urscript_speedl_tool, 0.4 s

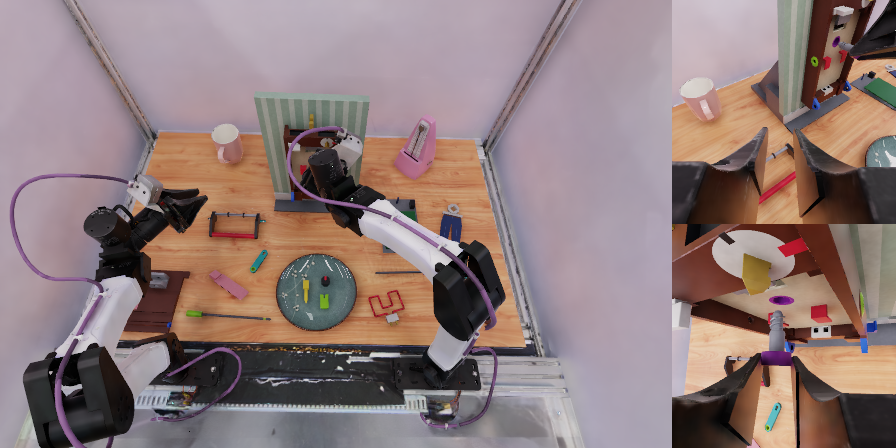R -43 689 537, -24 44 87, 86 51 -1, 25. L -295 660 456, 61 -4 79, 79 0 -61, 24. Camera 917, 2 86 50, 100 -2 0

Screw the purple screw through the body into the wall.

speedl(in_tool([0.021, 0.001, 0.012, -0.12, -0.17, 0.07]), a=5) # right
rq_move(255) # right
speedl(in_tool([0.000, 0.000, 0.000, 0.00, 0.00, 0.00]), a=5) # left
rq_move(184) # left
